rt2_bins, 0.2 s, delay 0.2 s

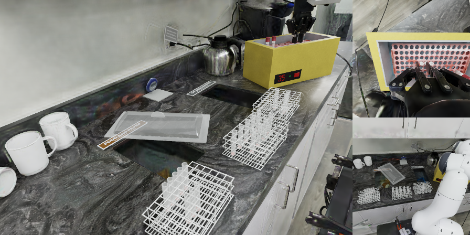R 546 -426 159, 0 0 -100, 37 93 0, 27. Camera 105 671 414, 66 -57 -49, -68 -73 -7

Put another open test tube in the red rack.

0 119 158 151 129 128 139 178
